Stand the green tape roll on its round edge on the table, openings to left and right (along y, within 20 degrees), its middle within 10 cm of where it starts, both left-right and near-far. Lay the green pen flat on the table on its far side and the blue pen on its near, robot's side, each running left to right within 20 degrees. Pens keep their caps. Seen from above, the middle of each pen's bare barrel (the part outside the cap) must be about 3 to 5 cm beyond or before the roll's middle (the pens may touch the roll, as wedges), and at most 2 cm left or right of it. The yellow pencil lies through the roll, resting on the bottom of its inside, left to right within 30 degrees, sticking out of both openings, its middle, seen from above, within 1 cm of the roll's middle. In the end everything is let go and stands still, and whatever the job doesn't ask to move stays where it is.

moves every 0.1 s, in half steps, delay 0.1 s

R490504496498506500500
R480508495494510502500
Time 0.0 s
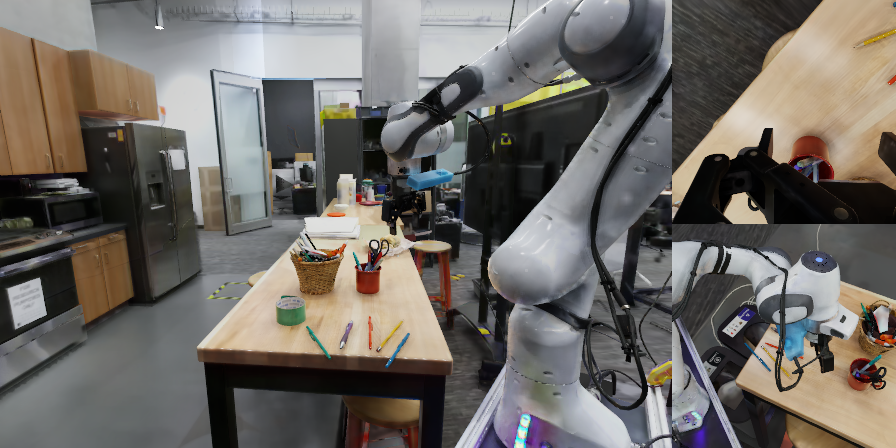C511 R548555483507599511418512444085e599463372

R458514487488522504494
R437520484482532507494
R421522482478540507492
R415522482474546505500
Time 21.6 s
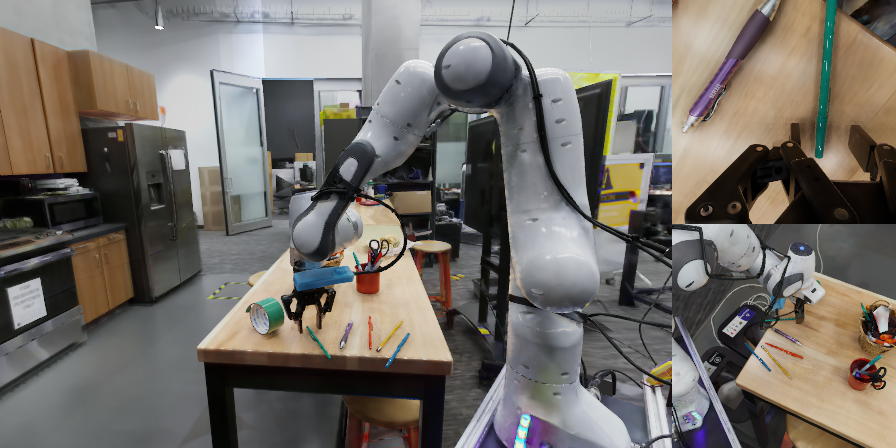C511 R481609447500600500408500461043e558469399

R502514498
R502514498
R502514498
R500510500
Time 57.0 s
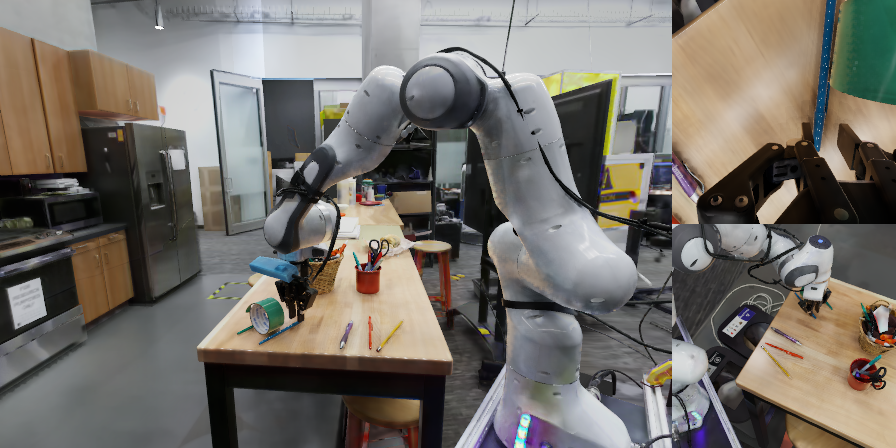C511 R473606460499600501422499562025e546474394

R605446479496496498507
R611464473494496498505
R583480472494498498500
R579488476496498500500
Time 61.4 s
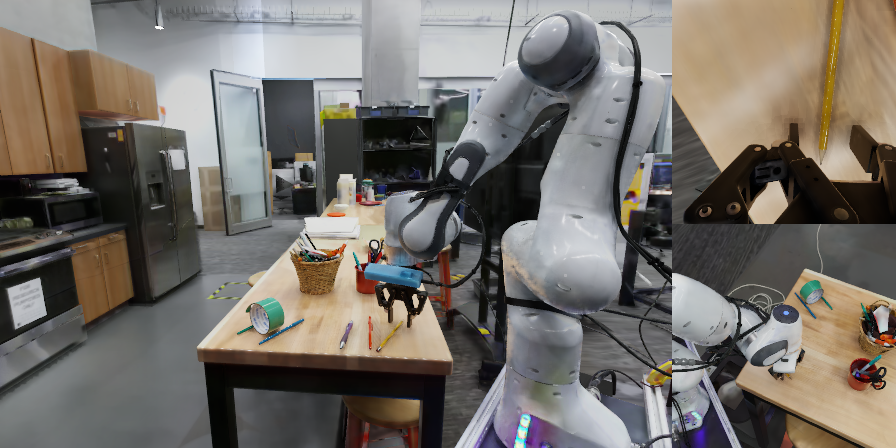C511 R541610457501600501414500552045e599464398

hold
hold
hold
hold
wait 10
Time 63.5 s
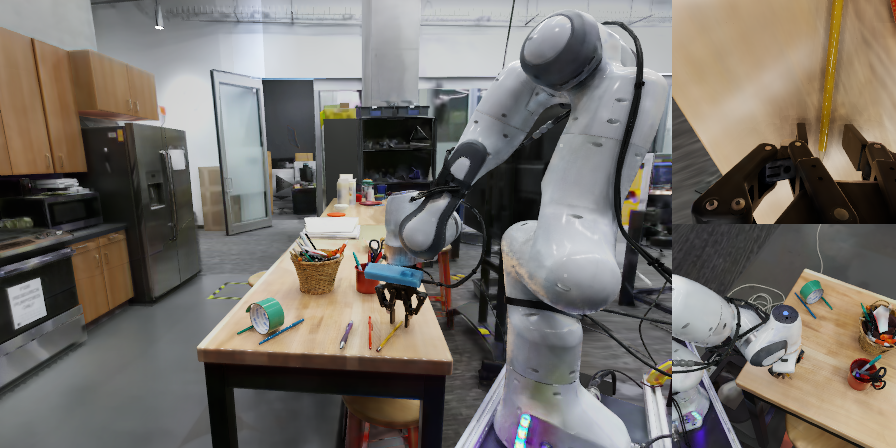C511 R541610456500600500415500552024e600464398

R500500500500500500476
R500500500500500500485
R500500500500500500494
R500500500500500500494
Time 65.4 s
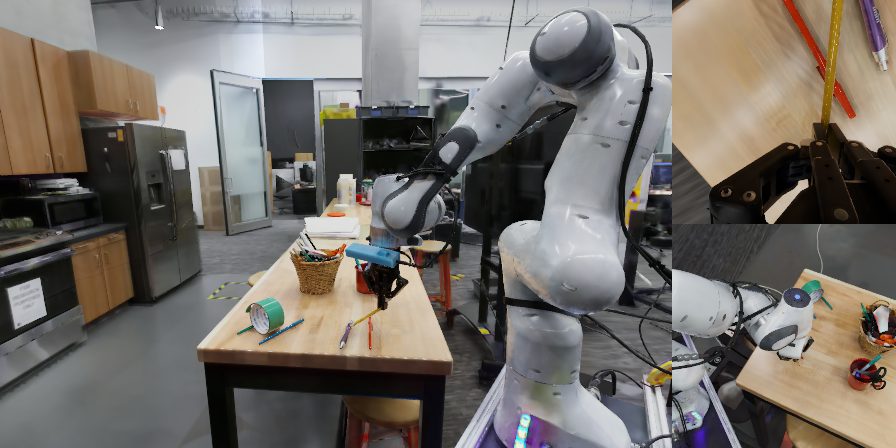C511 R526600461495600498425498566006e598464398

R416514558504526488494
R414514563504526488494
R418512560504526490494
R422512558506524490494
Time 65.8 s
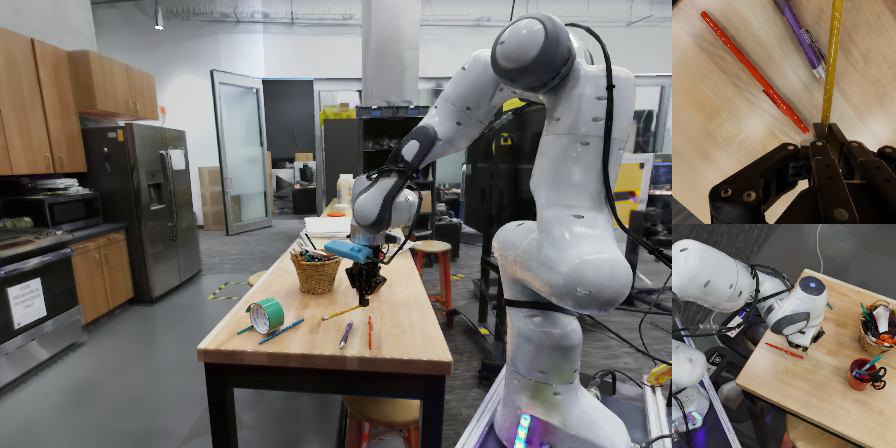C511 R514600466495600497436499576006e583464400

R430512554506520490494
R437512548504518490494
R445510540504514490494
R451510533504512490494
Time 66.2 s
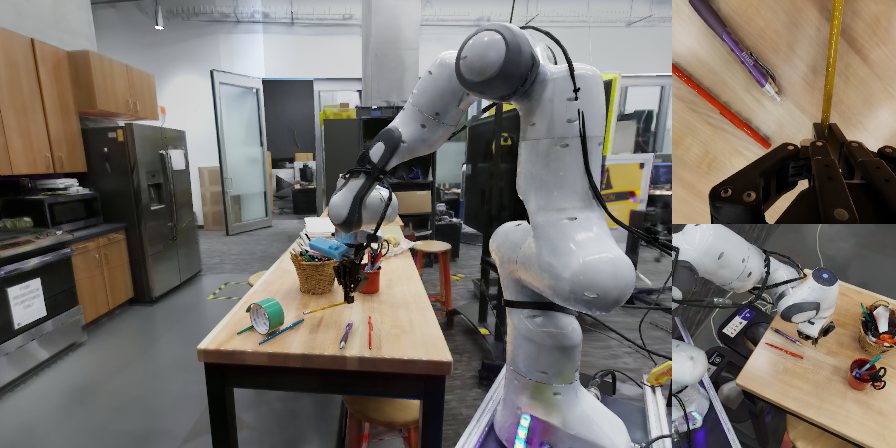C511 R506600472496600498444500583006e570465400

R463510523504506492494
R467510519504506492494
R468508515502504494494
R468508513502506494494
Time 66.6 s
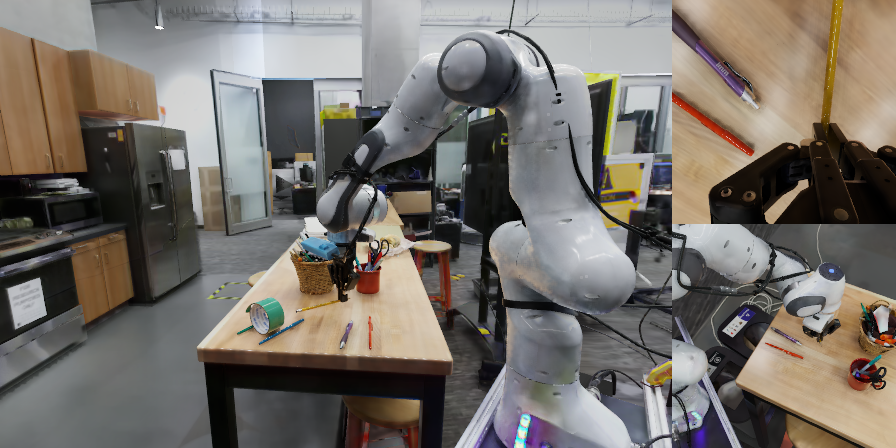C511 R502600474498600499447500585006e563467399

R466508513502506496494
R466508515502506494494
R466510515502504494494
R472510513502502494494
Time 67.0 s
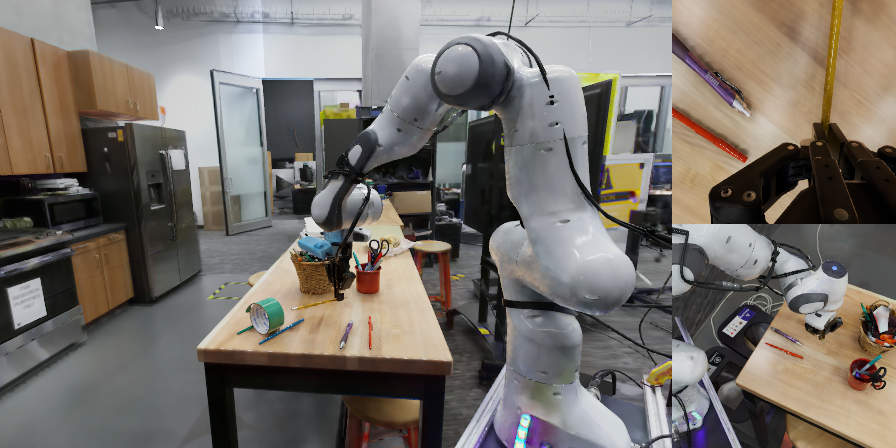C511 R500600475498600499450500587006e560468399

R478510511
R484510508
R486510506
R486510504
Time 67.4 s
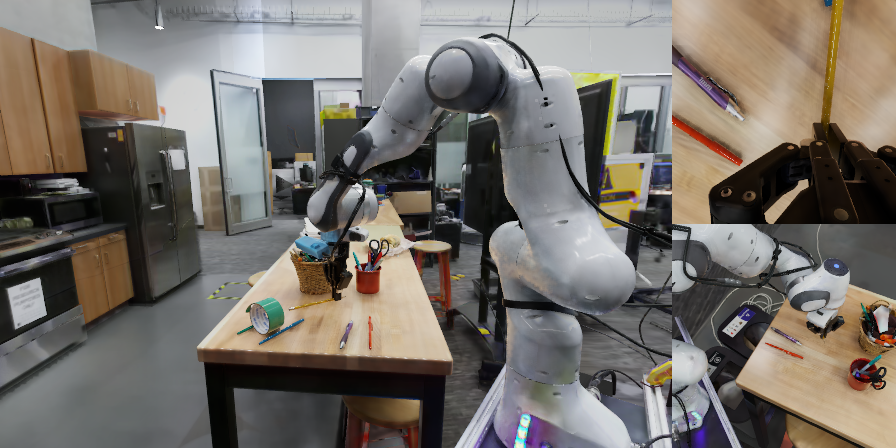C511 R499600476499600499450500587006e558468399

R486508504
R488508504
R492508504
R496504504
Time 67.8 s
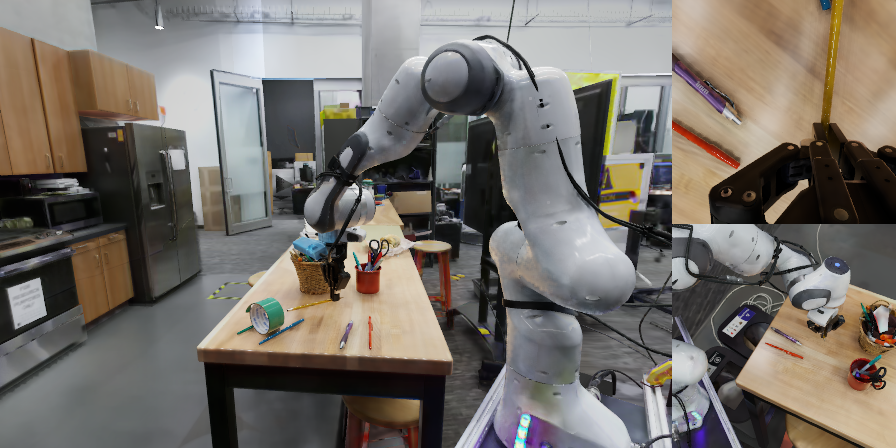C511 R497601476500600499450501587006e556469399

hold
hold
hold
R500496498
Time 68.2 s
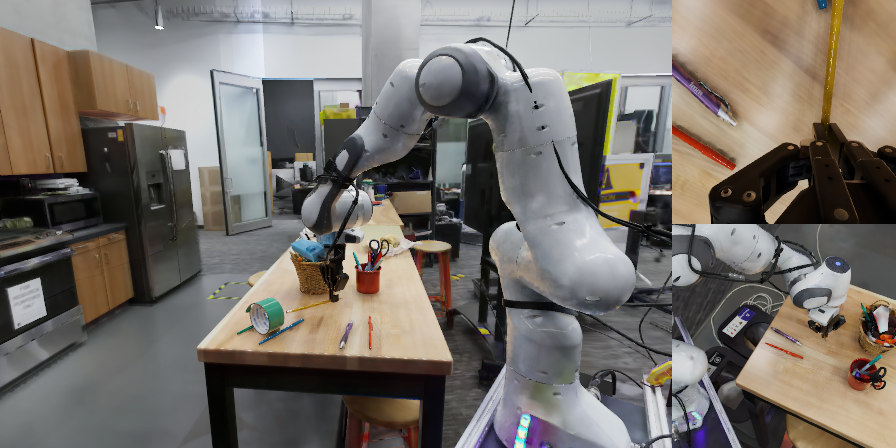C511 R497602477501600500450501587006e555470399

R502498498
R502498498
R502498498
R502498498
R502498498
R502498496
R500498496
R500498496
R500498496
R500498496
R502498496
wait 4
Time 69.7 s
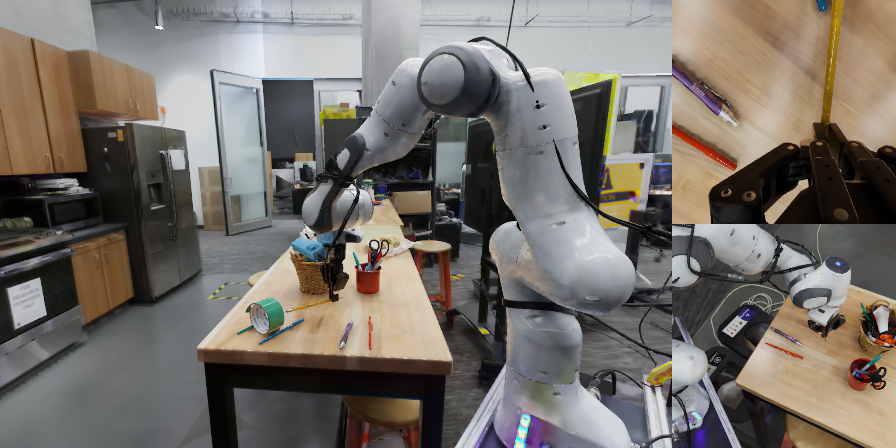C511 R497601476500600499451501587006e555470399

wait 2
R486502498
R472502493502496500494
R447504484502492500494
R423506478502488500494
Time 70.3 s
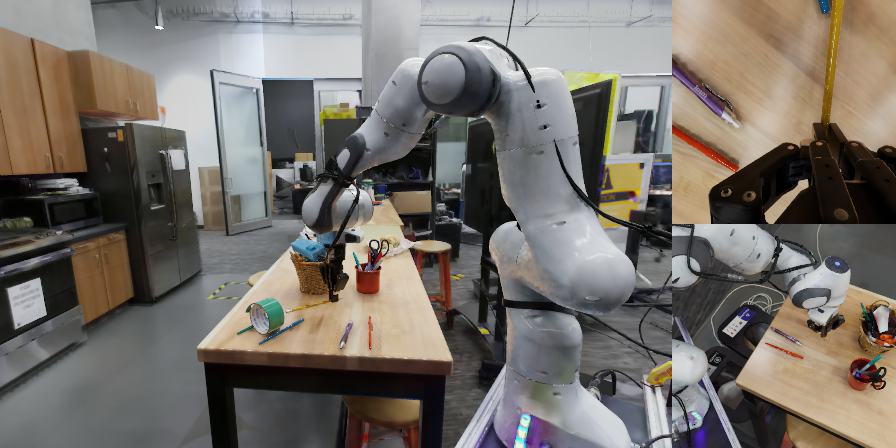C511 R495601475500600499449501586006e555470398

R409510475502484500494
R403514477502480498494
R405522481502474496494
R407528483502470494494
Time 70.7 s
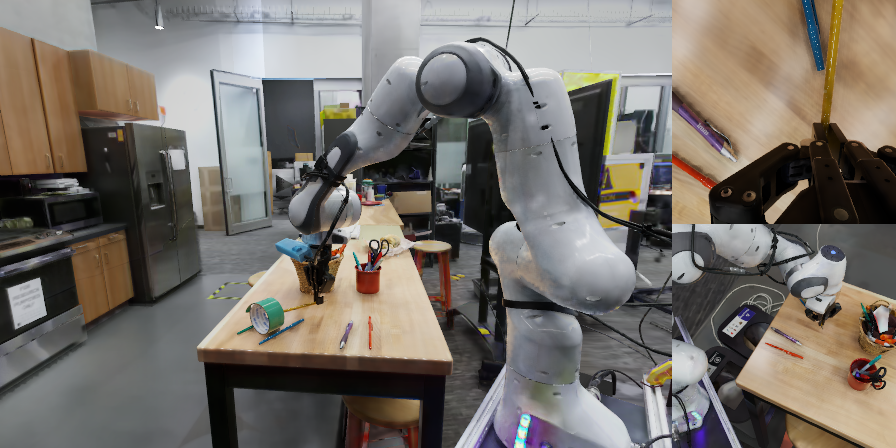C511 R483600469498600499442500581006e552471397

R412530485502468494494
R420532488502470494494
R432530492502472496494
R444530498502478496494
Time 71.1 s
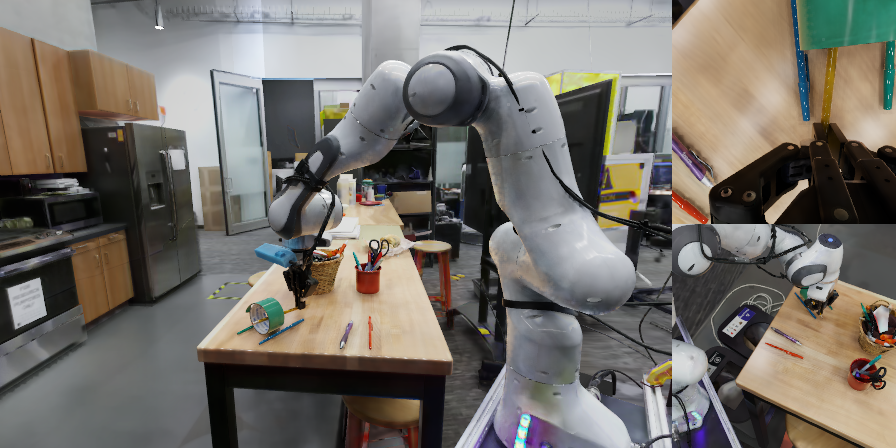C511 R473602465498600499432499573006e546474396

R456530499502482496494
R462530501500484496494
R468530503500486496494
R472528503500488496494
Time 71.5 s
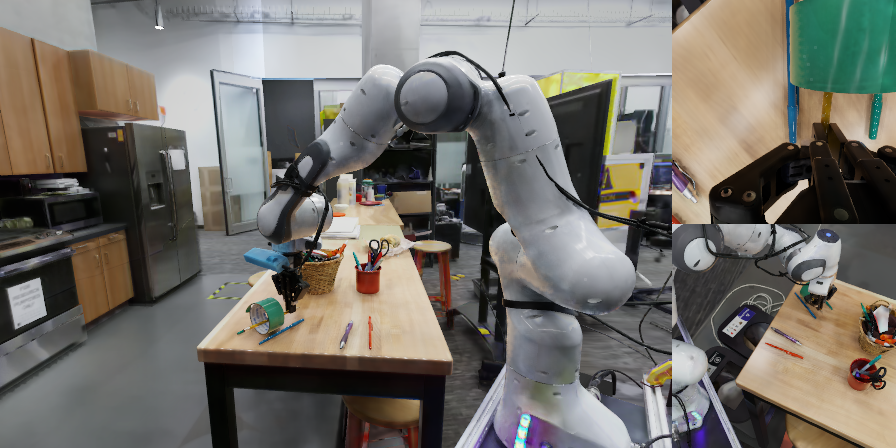C511 R466603463499600500426499567006e542476395

R476532505500492496494
R478534503498494496494
R480538503498494498494
R482536505500494498494
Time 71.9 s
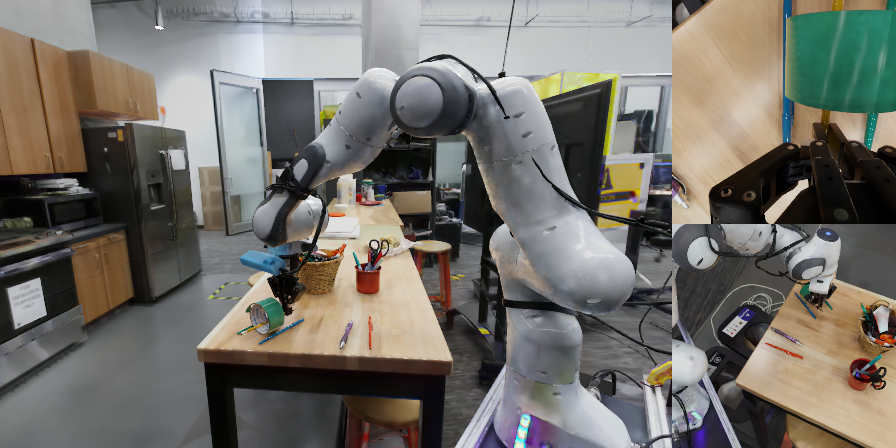C511 R465605462499600500424499565006e540477395

R486532506
R486526508
R486524508
R486522510
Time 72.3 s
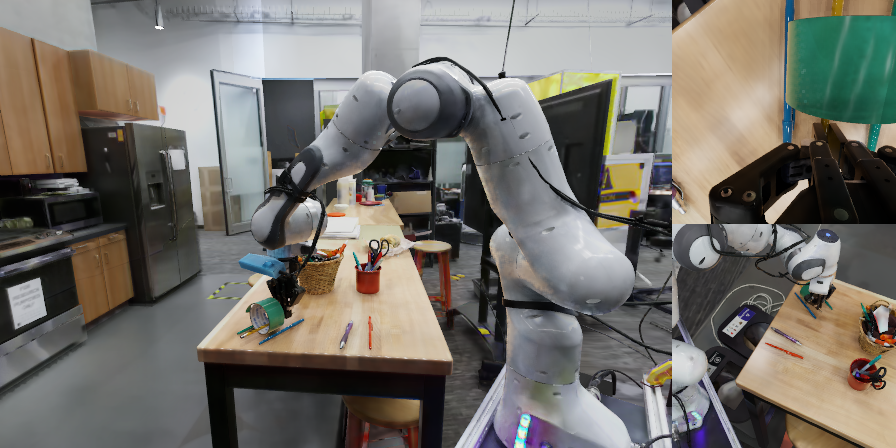C511 R464606462499600499423500564006e539478395

R486522510
R488520510
R490516508
R494510504
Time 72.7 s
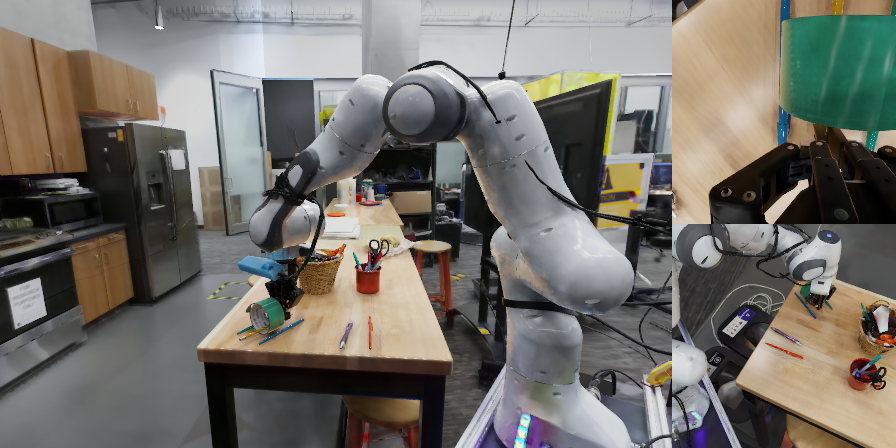C511 R463609463500600499423500563006e537480395

R496502502
hold
R502496500
R502496498
